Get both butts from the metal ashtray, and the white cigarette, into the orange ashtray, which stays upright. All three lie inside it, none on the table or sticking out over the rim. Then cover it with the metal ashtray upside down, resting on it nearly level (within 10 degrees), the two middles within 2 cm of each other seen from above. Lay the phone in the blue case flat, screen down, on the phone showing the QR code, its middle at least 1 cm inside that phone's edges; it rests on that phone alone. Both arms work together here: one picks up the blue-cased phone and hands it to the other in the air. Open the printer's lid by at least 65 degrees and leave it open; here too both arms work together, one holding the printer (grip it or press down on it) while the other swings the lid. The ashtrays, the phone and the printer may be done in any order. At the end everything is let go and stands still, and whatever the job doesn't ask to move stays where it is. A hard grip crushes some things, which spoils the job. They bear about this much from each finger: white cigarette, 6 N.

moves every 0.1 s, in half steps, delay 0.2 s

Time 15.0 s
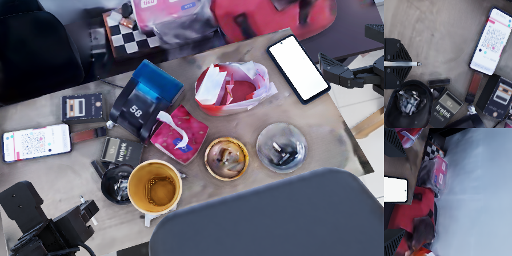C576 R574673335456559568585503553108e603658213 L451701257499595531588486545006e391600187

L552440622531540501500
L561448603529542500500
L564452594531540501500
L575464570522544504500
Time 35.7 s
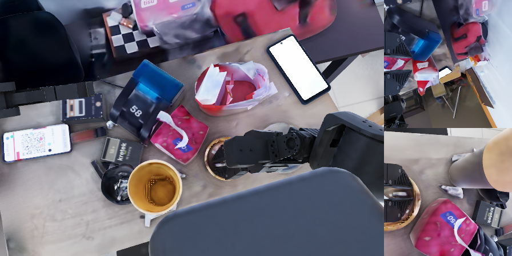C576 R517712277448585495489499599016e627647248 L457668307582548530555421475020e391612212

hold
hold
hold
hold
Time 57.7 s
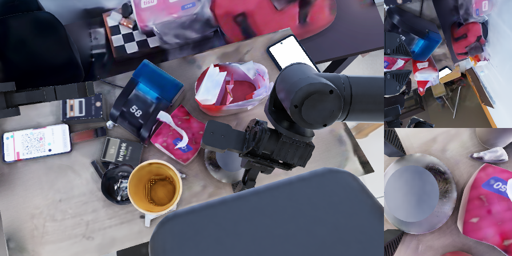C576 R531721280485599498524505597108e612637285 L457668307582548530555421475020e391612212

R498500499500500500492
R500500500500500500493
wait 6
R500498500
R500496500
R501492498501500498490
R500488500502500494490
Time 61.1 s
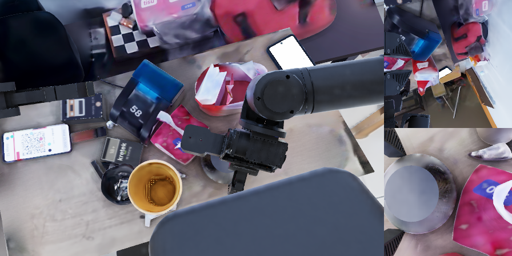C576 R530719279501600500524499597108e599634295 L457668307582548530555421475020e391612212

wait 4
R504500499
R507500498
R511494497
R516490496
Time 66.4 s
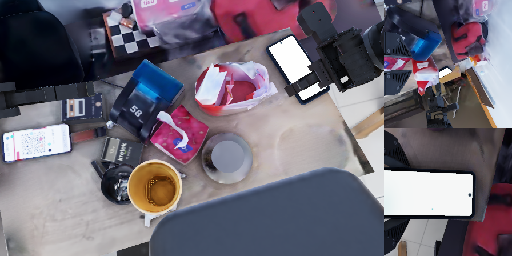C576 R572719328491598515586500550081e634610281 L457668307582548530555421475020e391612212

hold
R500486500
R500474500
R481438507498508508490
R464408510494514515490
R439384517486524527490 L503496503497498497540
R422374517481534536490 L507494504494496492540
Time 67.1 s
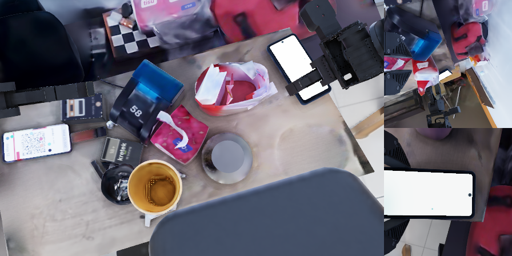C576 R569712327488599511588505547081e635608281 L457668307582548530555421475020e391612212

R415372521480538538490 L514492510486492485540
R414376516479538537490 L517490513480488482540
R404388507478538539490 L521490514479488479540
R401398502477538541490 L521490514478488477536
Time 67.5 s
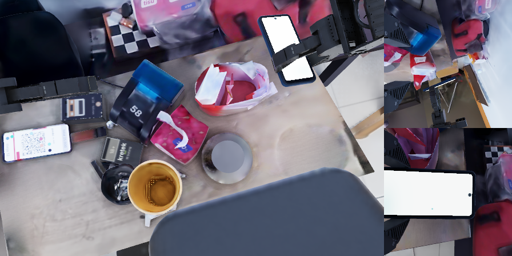C576 R553688327465594501591534522081e637603280 L459666308585543531550415483063e391613213

R393416489480532546490 L523492513476488476522
R386426483485528552490e509508484 L521492513477486479511
R379444466487526557490e509516482 L523492513477486479500
R373458458488526561490 L523492513477488479500
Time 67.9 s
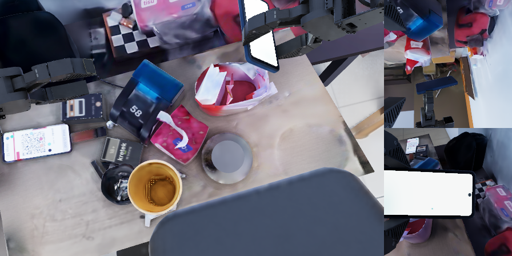C576 R531668327436577500577563492081e638602279 L464662311588534532535406502103e392616216

R368474447488522561490 L523492513478488477500
R362480445488522561490 L523490515478486477500
R360484438486520561490 L523494513477488479500
R364486437487520559490 L526492510477490479500
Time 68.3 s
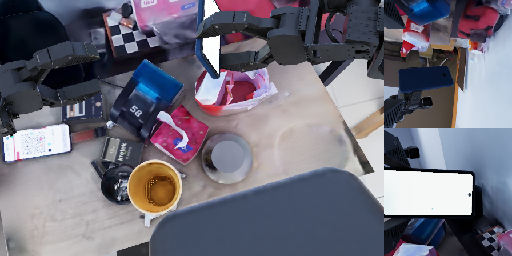C576 R505659322410542512539589475081e637609277 L469659315590524537518404520105e393618217

R400492450491514543490e445614490 L521496506484492485500
R432494461494508527490e455586483 L514498502490496491500e504514495
R469494491496506513490 L508500500495498496500e504512495
R489494495
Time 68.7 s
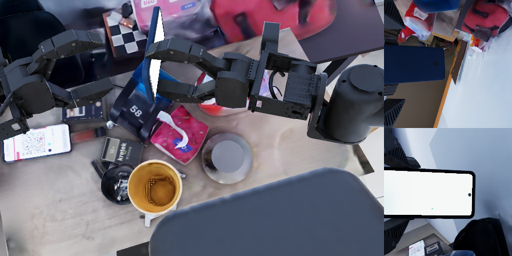C576 R482657312403510522503594467081e628628278 L473657317590518540504406533105e394620217

R498494499
R498492499
R498492501
R498492501
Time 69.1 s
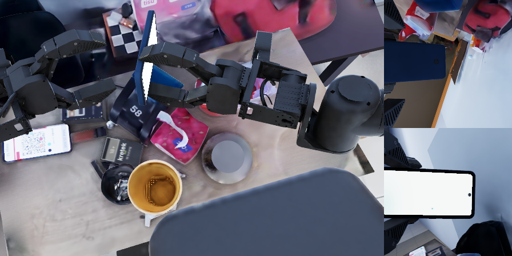C576 R480657311403507524499594466081e626632277 L473657317590517541502406535105e394621216

R498494499
R498496499
hold
hold
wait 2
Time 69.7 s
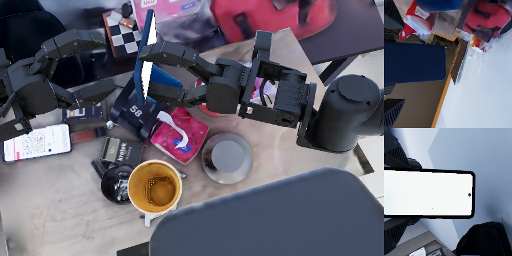C576 R479656311403507523498594466081e625632277 L473657317590517541502406535105e394621216

hold
L508502502
L517504505
L536508511
L550512515
L552512513
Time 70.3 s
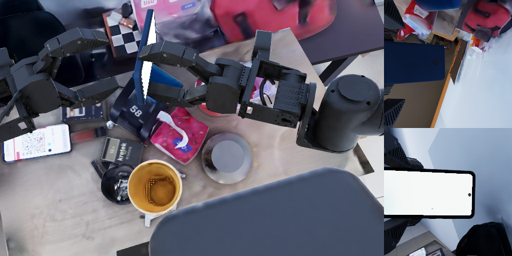C576 R479656311403507523498594466081e625632277 L475658318589517541502406535105e395622217

L545510511
L531508509
L521506506
L510504503498502499464
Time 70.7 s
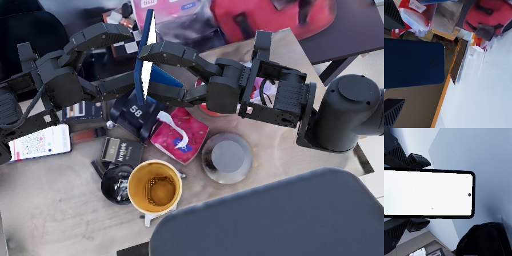C576 R479656311403507523498594466081e625632277 L484659321590517541502406534105e397625220

L504502499498502499464
L498502499500500500468
L500500500500500500482
L500500500500500500489
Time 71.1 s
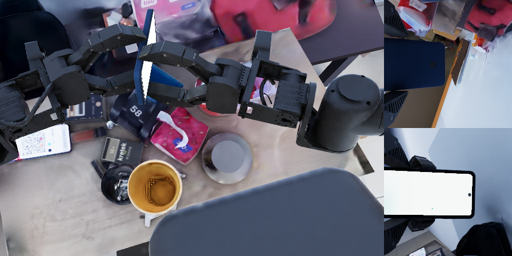C576 R479656311403507523498594466081e625632277 L486660322590517540502406535086e398627222

L500500500500500500489
L500500500500500500489
hold
R500500500500500500523
R500500500500500500523
R500500500500500500519
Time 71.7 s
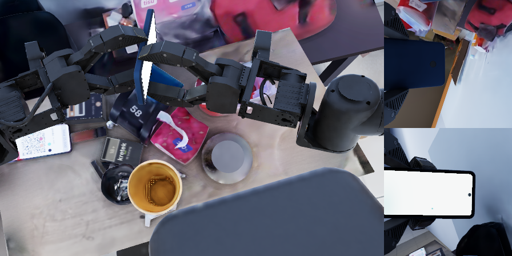C576 R479656311403507523498594466082e625632277 L486660322590517540502406535081e398627222

R501504498500500500508
R501504498
R501504498
R501504498
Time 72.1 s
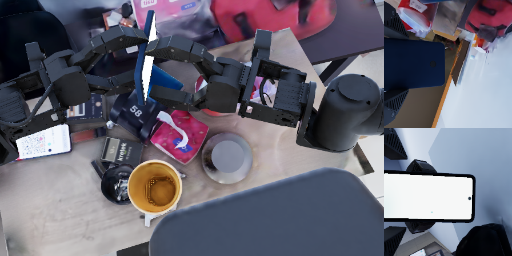C576 R479655312403506524498594467103e626632277 L486661322590517540502407536081e398627222

hold
R509502498
R516500496
R535498494 L489498495
R549496489 L478498489
R557498490 L457508475510508509490
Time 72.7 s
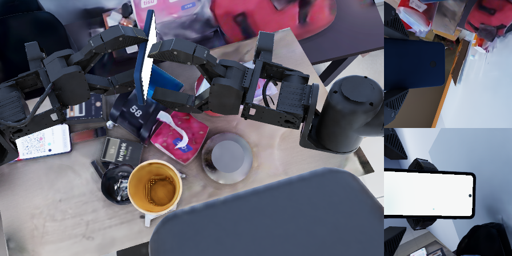C576 R481655311403506523498594466103e627630276 L486660322590517540502407535081e397626221

R555498489 L442518462518516516490
R542500492 L436534456530524526490
R529500494 L439544453538532532490
R513498498 L441550453540536533490
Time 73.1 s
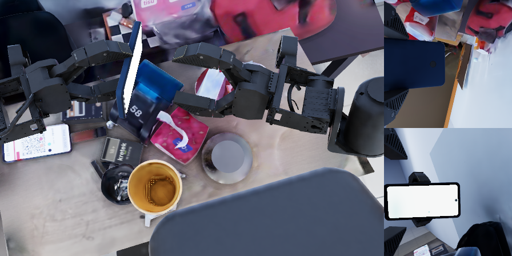C576 R490655309403506523497594466103e634623274 L479662316591520535510405528081e396624220

R506500502 L444546456542536533490
L444544456542536533490e494496486
L444540456544536534490e491492474
L441540460542538533490
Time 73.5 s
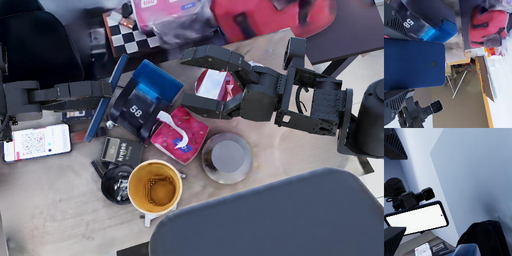C576 R494655308403506523498594466103e636620273 L465675304591537518539409489081e395622220

L438542461540540533490
L435540466540542533490
L430538469540542533490
L426536476540544533490
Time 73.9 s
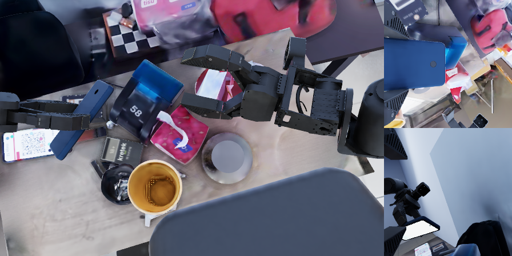C576 R494655308403506523498594466103e636620273 L451684297583555508551431449081e393619216

L421536479538544532490
L416536481539542530490
L411536484538540532490
L415538483537540532490
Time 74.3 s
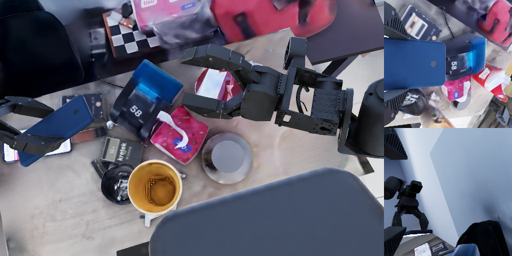C576 R494655308403506524498594466103e637619273 L435691292569573503542463417081e392616212

L420536483535540529490
L440528484525528522490
L459520490514516515490
L483510495507508506490e502508492
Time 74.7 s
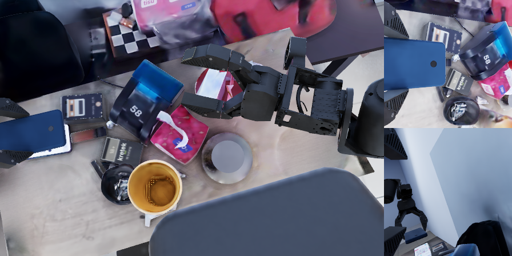C576 R494655308403506524498594466103e637619273 L418697290553585506520495402081e391615209

L493506496e502510494
L501504498
L501504498
L501504498
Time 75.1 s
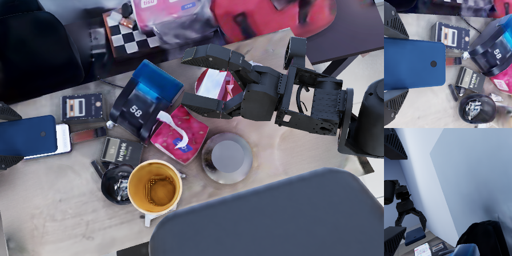C576 R494655308403506524498594466103e637619273 L415698289549587508515500401081e391615207

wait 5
L500514500
L500528500
L501556498
L499578496
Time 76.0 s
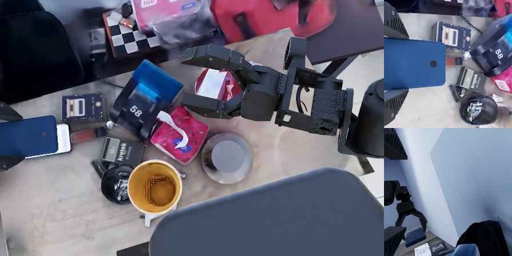C576 R494655308403506524498594466103e637619273 L415700289549587508515501401081e392616208

L500574494
L497558495
L498532499
L499516498
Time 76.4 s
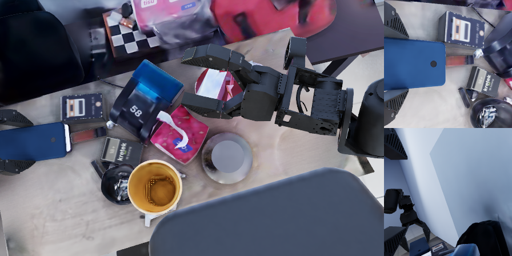C576 R494655308403506524498594466103e637619273 L415713289549587508515500401081e394622211

L499504498500498500521
L499502498500498500521
L499502496498500499517
L501502498500500500508
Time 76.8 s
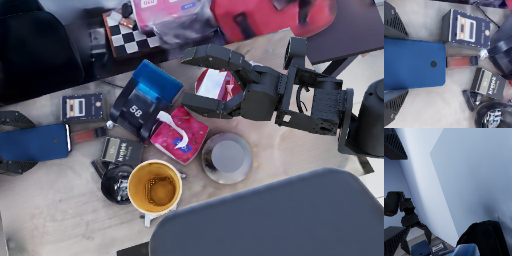C576 R494655308403506524498594466103e637619273 L415716289549587508516501401087e395624213

hold
hold
hold
hold
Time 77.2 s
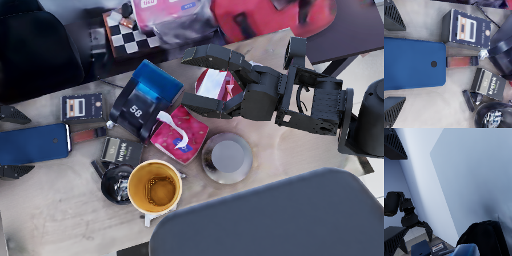C576 R494655308403506524498594466103e637619273 L415716289549587509516501401100e395624212

R498506501504496493473 L501488498
R494512505510490486473 L502474499
R490520514525480472477 L519452506501494498460
R484530520537474461490 L537434515502486499460
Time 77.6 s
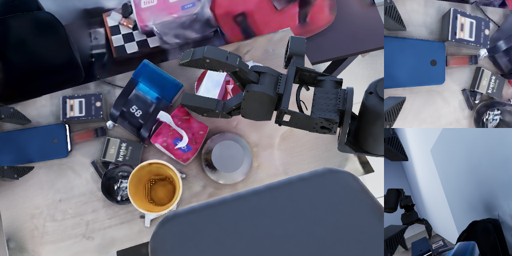C576 R494656308403508522500594467099e637619273 L415716288549587508516500401100e394623212

R479528527542470458500 L574436524505474497460
R478530527542468458500 L606448529506462493460
R478532531542468456500 L629460523505460491460
R477536529542468456500 L634464521502460492460
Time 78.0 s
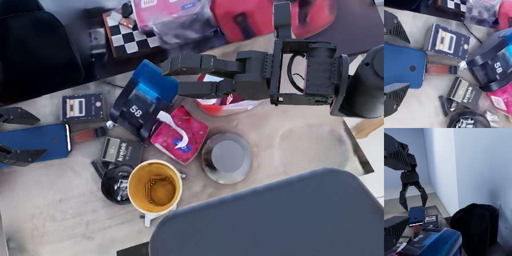C576 R492664310406534507534594495076e632620279 L424704292549585518533501406060e391616205

R473538529542468456500e425524555 L635462523502466492466
R471542529542468456500e414524558 L634460525504470495479
R466544532542468456500 L628464527504470495490
R467550534543466454500 L623464528506472495500e526572539
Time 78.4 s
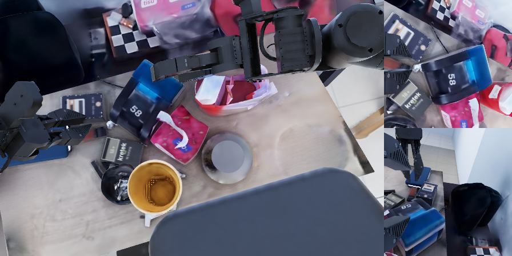C576 R489675316422563501560573532076e619623290 L450698298545583534560500420014e391615203

R469552528541466454500 L592486529506472495500e531578528
R473550528541466454500 L570506523504472493500
R480546517540466456500 L531520515501478496500
R486540511540468457500e401494523 L516518509501486496500
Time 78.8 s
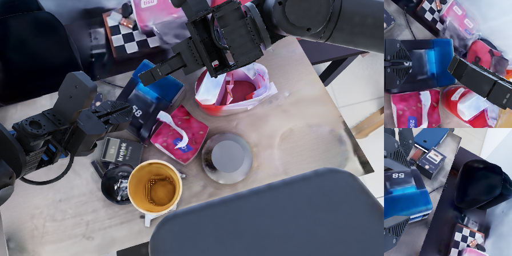C576 R484686322447584508568537564076e599624301 L471693304539580546576501435005e395626210

R491528502528478469500e428500510 L500510508501492498500
R491516495516486482500
R496508501509492490500 L499498504
R496502501505496497500
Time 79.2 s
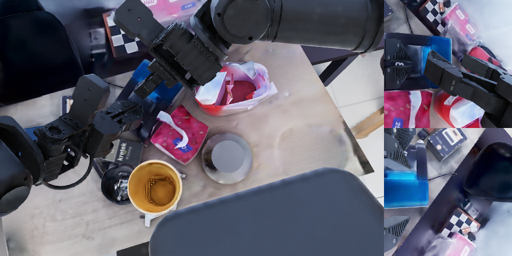C576 R483693324467592519560505580076e583622305 L474696305536579550581499442005e398631210

hold
hold
hold
hold
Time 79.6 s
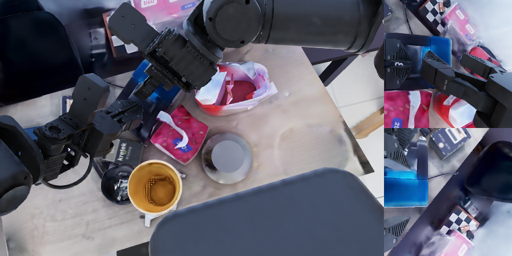C576 R482694324470593522558499582076e580622306 L475696305536579550581499442005e398632210

hold
L499502504
L498508506
L500512508
L502514507
L501508504
L500504500
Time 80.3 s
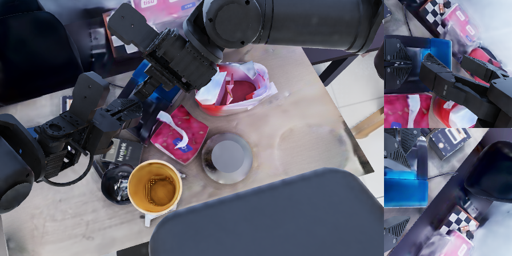C576 R482694324469593522558499582076e580622306 L474698307536579550582499442005e399632211

L501508498
L501508498
L501508496
L500508494
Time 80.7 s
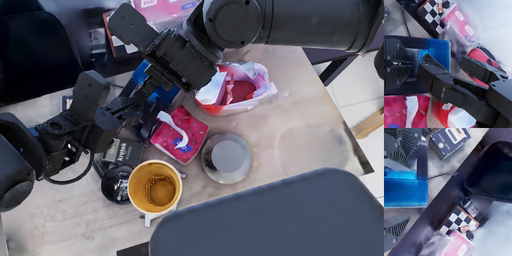C576 R482694324469593522558499582076e580622306 L474698308536578550582499442005e399633211

L500508494
L500508494
L500508494
L500510494
L500510494
L500510494
R501506502 L500510494
R503512505498502499500 L500510494
R503520505 L500510494
R502526507 L500510494
R504518507 L500508494
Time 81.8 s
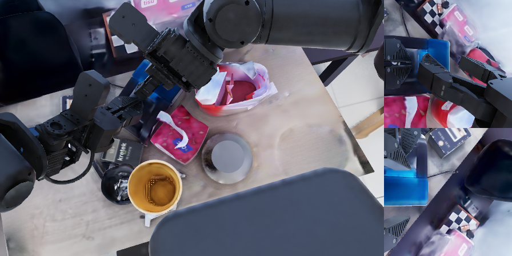C576 R483696325470593522558499581076e580622306 L474698308536578551582500442005e399633211

R508510509 L500508494
R509498511 L500508494
R514494515 L500508494
R515486519 L500508494
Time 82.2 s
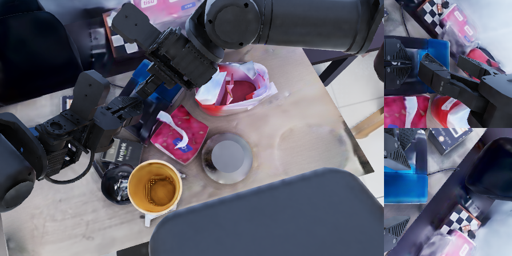C576 R483698326469593522558500582076e581622306 L474698308536578551582500442005e399633211

R517478522 L500508494
R521476529 L500508494
R525476535 L500508494
R528480540 L500508494
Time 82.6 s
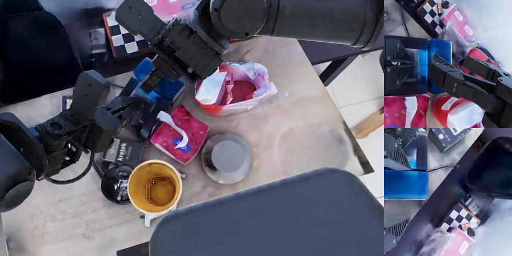C576 R485696328469593521558501582076e582621306 L474698308536578551582500442005e399633211

R529486542 L500508494
R531494543 L500508494
R533498543 L500508494
R530504538 L500508494
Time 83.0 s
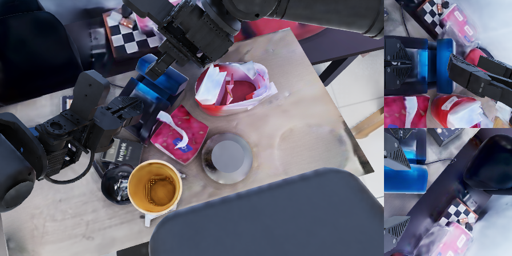C576 R489691334469593520557501582077e585617307 L474698308536578551582500442005e399633211

R524508530e507506496 L500508494
R514506510e503510497 L500508494
R504504499 L500508494
L500508494
